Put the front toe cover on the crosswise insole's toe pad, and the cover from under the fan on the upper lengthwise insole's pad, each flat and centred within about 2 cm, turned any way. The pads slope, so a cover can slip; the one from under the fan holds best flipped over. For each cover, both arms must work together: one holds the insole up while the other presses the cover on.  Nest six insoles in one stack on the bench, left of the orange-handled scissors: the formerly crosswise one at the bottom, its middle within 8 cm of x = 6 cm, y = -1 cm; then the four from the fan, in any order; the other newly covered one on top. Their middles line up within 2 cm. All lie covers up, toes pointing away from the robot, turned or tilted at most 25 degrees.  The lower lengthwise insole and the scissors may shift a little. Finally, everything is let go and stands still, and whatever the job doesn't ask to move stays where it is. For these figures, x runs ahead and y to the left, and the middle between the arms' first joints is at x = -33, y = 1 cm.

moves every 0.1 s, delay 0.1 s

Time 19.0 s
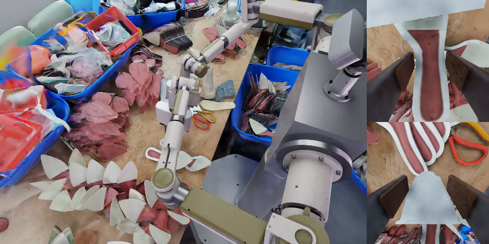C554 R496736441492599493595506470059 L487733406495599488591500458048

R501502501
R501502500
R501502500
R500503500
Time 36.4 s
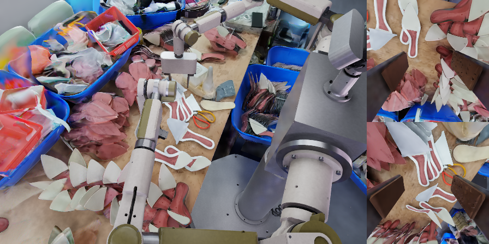C554 R495710463500600500600500493072 L471693373500600500472500404069

L500500500500515500500
hold
hold
hold
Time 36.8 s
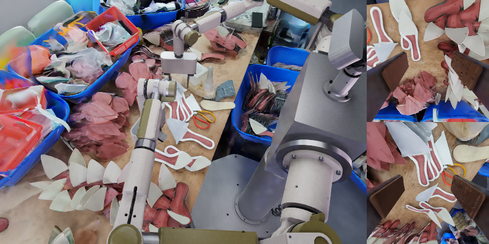C554 R495710463500600500600500493072 L471693373500600500454500411069

R498502500
R493511498501500499500
R486522495502499497500
R483533491503498495500
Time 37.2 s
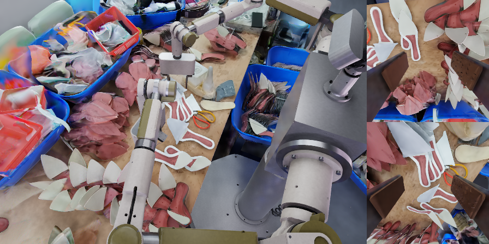C554 R492712463501600501600499492072 L471693373500600500454500411069

R482542487503498493500
R485548482503498492500
R490551478503498492500
R497552475503497491500
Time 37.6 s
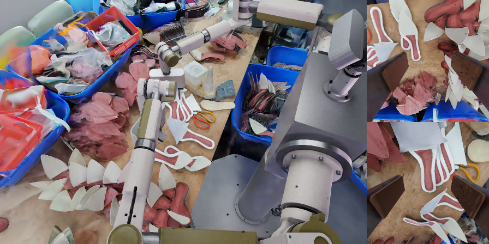C554 R485730459510599506599490495072 L471693373500600500454500411069

R503549474503497491500
R508544474503497492500
R510536477503497493500
R510527481502498494500
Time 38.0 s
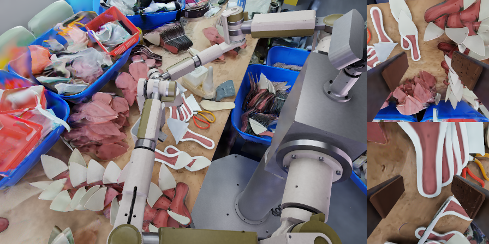C554 R486749450522597511598478498072 L471693373500600500454500411069

R507516488501499496500
R504506495
R501501499
hold
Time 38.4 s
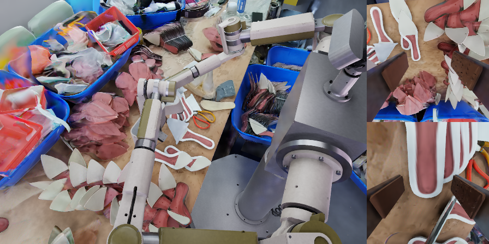C554 R488754446526596513596474499072 L471693373500600500454500411069

hold
hold
hold
R500501500
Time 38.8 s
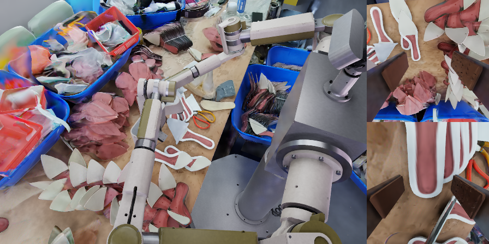C554 R488754446526596513596474499072 L471693373500600500454500411069

R501502501
R501502501
R500502501
R500502501
R500502500
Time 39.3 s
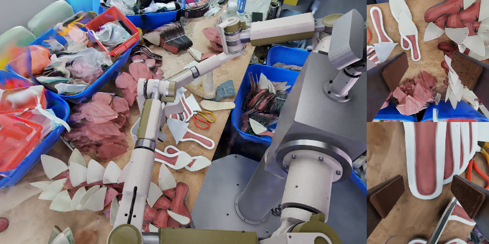C554 R488755446526596513596473499072 L471693373500600500454500411069

R500502500
R500502501
R500502501499500500500
R500502501
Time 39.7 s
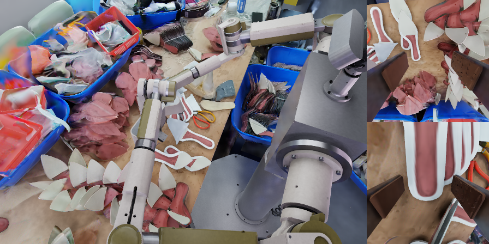C554 R488756446526596513596473499072 L471693373500600500454500411069

R501502501
R501502501
R501503500
R500503500
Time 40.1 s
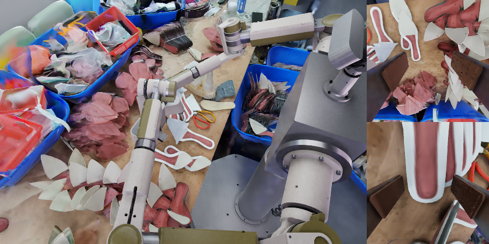C554 R489757447527596513596473499072 L471693373500600500454500411069

hold
R501501500
R501502500
R500502501
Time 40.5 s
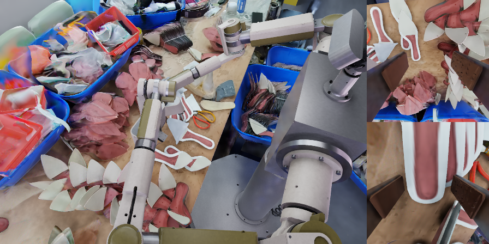C554 R489757447527596513596473499072 L471693373500600500454500411069

R500500500
hold
R500500500
R501499500
R501498500
R500498501
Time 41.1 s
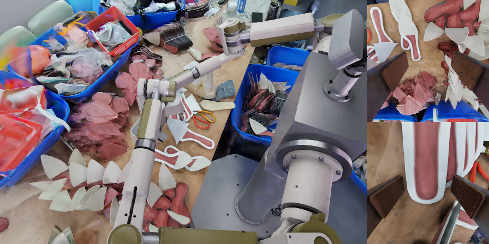C554 R489757447526596513596474500072 L471693373500600500454500411069

hold
hold
R500500500500500500460
R500500500500500500460
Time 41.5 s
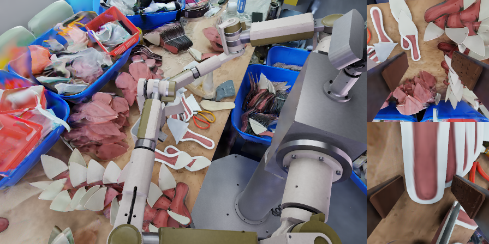C554 R489757447526596512596473499064 L471693373500600500454500411069

R500500500500500500470
R500500500500500500471
R500500500500500500471
hold
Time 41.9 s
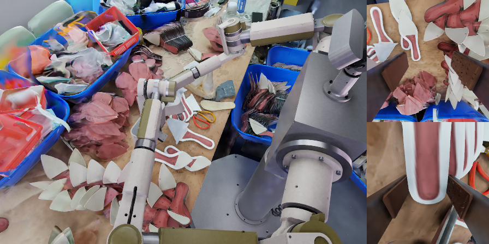C554 R489757447526596512596473500055 L471693373500600500454500411069

hold
R500492500
R500483501
R500468502
R500457503
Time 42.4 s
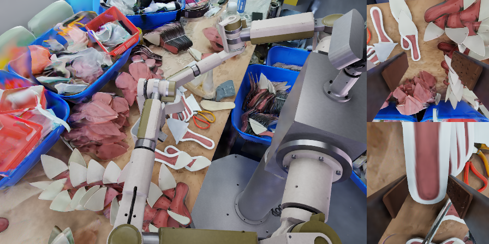C554 R490752447527596512596473499055 L471693373500600500454500411069

R504457499499495502490
R509461495498491503490
R515468490496487503490
R518473485495484504490
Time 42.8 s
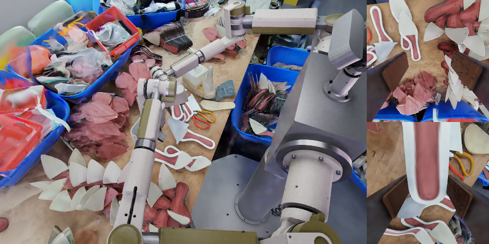C554 R493736444523596512597475509055 L471693373500600500454500411069

R520475483496483504490
R520475483496483504490
R520474482495483504490
R521474482495483504490
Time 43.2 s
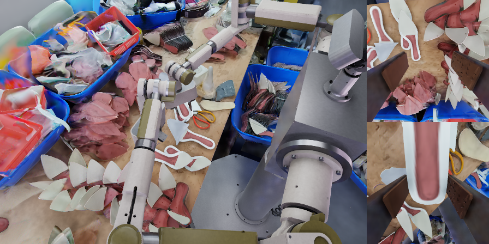C554 R502725436515598510592482534055 L471693373500600500454500411069

R520475483495483505490
R520475483495483505490
R520475483496483504490
R519475483496483504490
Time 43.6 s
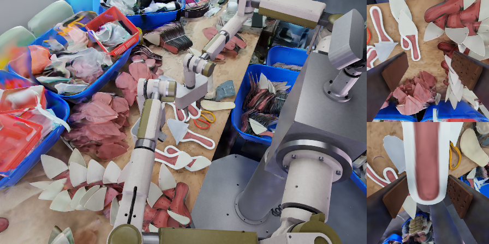C554 R510715428507600506581491558055 L471693373500600500454500411069

R514481487497488503490
R509487492498492502490
R505494496499496501490
R501498500
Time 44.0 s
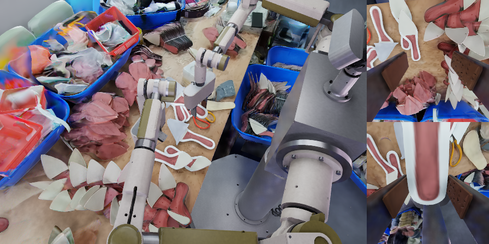C554 R516708423503600502570497571055 L471693373500600500454500411069

hold
hold
R500506499
R500523499499497501490
R502543497499494502490
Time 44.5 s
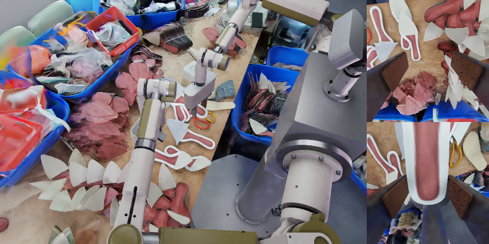C554 R515710423501600502570497572055 L471693373500600500454500411069

R508559494498493502490
R515568489497491501490
R521570487497491501490
R526565483497492502490
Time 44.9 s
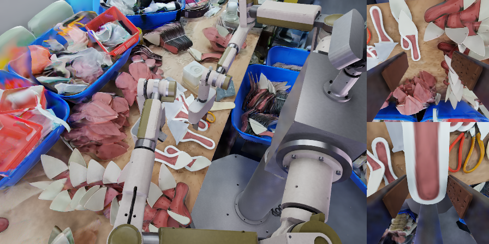C554 R518734420497600500561502579055 L471693373500600500454500411069

R528555482498492502490
R525542484498494501490
R517525489498497501490
R508510496
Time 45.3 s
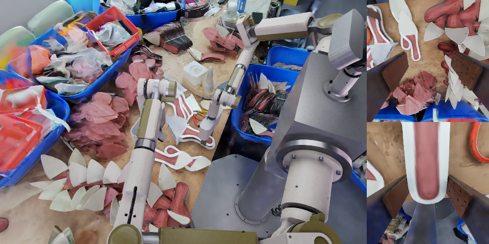C554 R527754414494600496553506585055 L471693373500600500454500411069

R502502499
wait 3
R500501501
R499502501
R499502500
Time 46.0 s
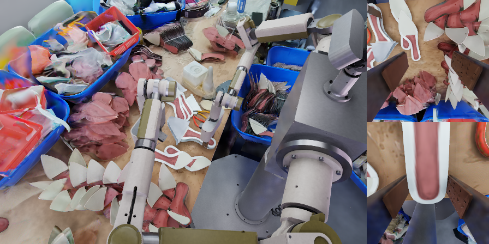C554 R528755413494600496552507585055 L471693373500600500454500411069

R499502501
R499502501
R499502501
R499502501
